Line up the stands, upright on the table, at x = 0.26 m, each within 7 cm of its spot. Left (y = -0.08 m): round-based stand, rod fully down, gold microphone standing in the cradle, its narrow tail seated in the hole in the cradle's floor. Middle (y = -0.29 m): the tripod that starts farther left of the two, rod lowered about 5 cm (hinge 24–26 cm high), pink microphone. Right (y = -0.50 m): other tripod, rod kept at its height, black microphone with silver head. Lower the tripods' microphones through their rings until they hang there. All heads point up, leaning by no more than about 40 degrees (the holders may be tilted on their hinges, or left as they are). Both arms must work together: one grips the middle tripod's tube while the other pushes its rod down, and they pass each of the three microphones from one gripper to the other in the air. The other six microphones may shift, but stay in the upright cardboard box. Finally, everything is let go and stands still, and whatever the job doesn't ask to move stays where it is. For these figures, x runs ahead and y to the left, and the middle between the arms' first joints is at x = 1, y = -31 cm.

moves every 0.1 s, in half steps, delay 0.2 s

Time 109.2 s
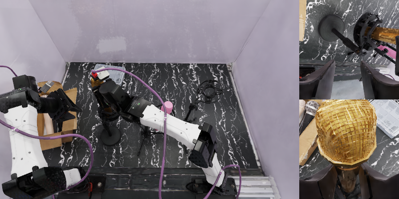C559 R448660354436536568575508566034 L425665334533583546573447543043

L415526547520508533500
R502494500500500502516 L413524547522508535500
R500492500500500502516 L409522551524510537500
R500492500502500502515 L395526554526510540500
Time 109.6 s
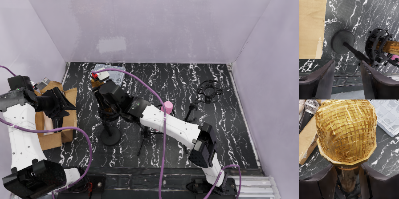C559 R448661354436537568575508566034 L416669339527582551580451536043

R502492500 L386530560528510542500
R502492502 L386530562528510544500
R502492502 L386528562529510546500
R502492500 L411514549524508537500
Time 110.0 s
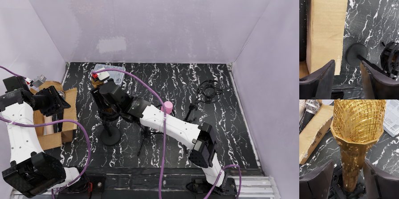C559 R448662354436537567574509566049 L406674345520579557586458528043

R515480489502500502508 L407512549524508539500
R529470476502498502508 L403512550526508540500
R540462464502498502506 L391520556528508542500
R528466470 L409516545522504535500
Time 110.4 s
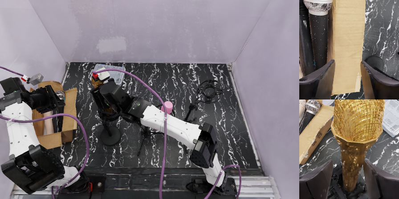C559 R449661353436537567574509566053 L396678351513576564592467520043

R534464470502492504515 L434502534516504527500
R542474470500486506515 L457488524515502521500
R542492472498484502511 L465484516511500517500
R547474477502476508500 L469488512509500515500
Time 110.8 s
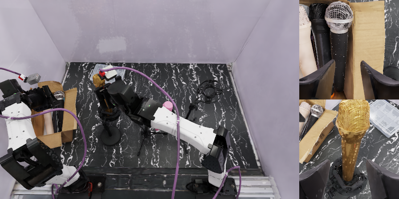C559 R455652350434533568574510566061 L388682355508573568595474516043

R555458489505472514500 L471488508507498512500
R551468491505472512500 L474490506505498510500
R551462487505466514500 L480494503504498508500
R547458481507462516500 L488496501
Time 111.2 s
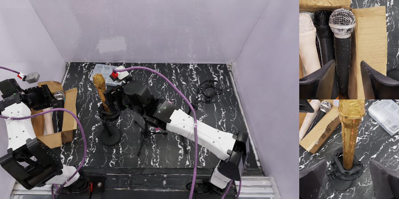C559 R466648344426530561566515573071 L386681357506571571597478514043

R541472482505462512500 L494498502
R547472481505460512500
R545466477505458514500
R541476476505460512500
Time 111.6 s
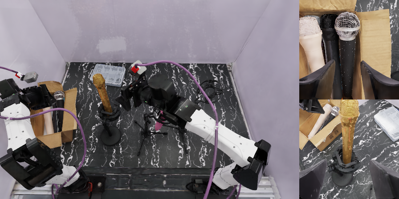C559 R476639343416521551554519582071 L384681357503570572597481514043

R548472475505458514500
R550468473505456514500
R543476476503458512500
R548472473503458514500
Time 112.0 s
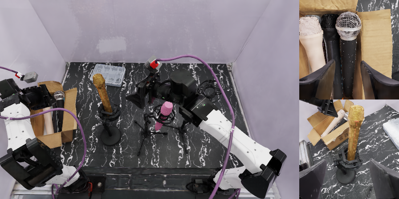C559 R486632341408511538539521590071 L383681357503570572597481515043

R544476470501456514500
R544482472497460512500
R527490480496468508500
R519496481496472506500
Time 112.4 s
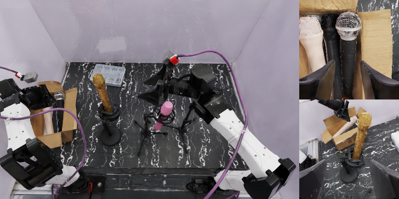C559 R495625338403501523523519595071 L383681357503570572597481515043

R517502485494474504500
R522504493492478504500
R522504497492482504500
R516506499492484502500
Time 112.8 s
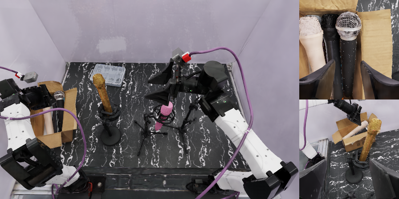C559 R500620335401495511510517598071 L383681357503570572597481515043

R512508501492488502500
R512510503490490499500
R512512507490490499500
R514512509490490499500
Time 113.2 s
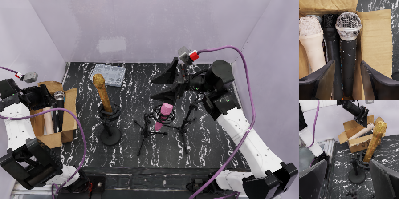C559 R503618333400493504503516599071 L383681357503570572597481515043

R509516513488494499500
R503520514488496497500
R499524516486498497500
R497524518486500495500
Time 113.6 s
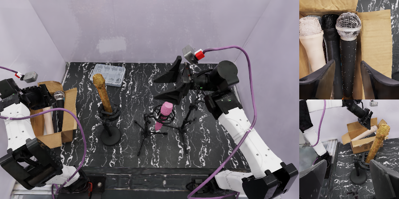C559 R506616332400490499498515599071 L383680357502570572597482515043

R497526522486500495500
R497526522486502495500
R497526522486502495500
R495524520486502495500
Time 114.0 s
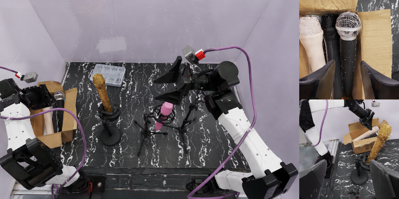C559 R506616331401490498496515599071 L383681357503570571597481515043

R495520516488502497500
R497514510492500498500
R500504504
hold
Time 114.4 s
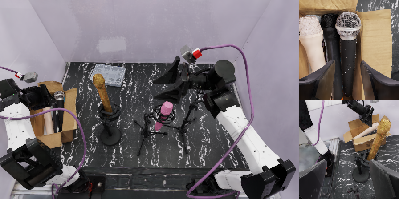C559 R505619333400492499497520598071 L383681357503570571597481515043

hold
hold
L504518502486504497500
L508536506470506494500
L508554506456510493500
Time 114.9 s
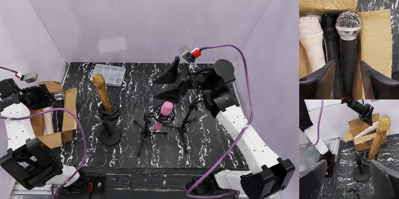C559 R505619334400492499497521598071 L383681357503570571597481515043

L514568501448512493500
L515570491452512495500
L515564487458510498500
L511544483470506500500
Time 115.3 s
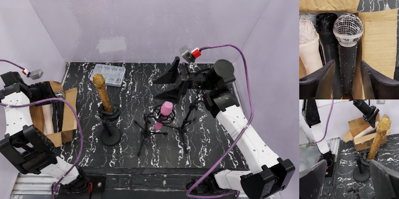C559 R505619334400492499497521598071 L384687361509581558597479514043

L507534490480506503500
L504528494488504503500
L502526500494504504500
L502522500496504504500
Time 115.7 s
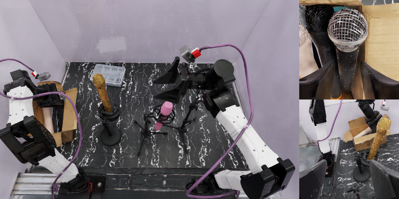C559 R505619334400492499497521598071 L386694361512588546597479515043

L502522502
L500526504
L502532504
L502538504
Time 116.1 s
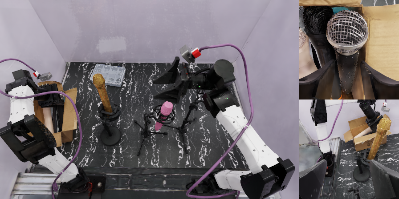C559 R505619334400492499497521598071 L386695361512589545597480515043

L504538502
L504534500
L502526498
L502522496
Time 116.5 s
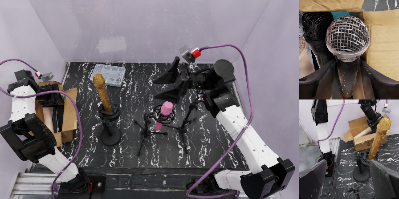C559 R505619334400492499497521598071 L386697363511588545597480514043

L502520494
L502522494
L502522494
L502518494
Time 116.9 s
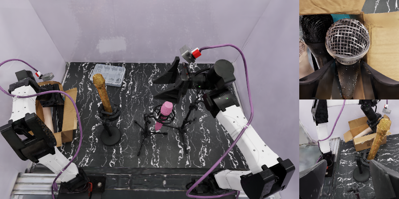C559 R505619334400492499497521598071 L386698363511588545597481513043

L500516494
L500516494
L500516494
L500516494
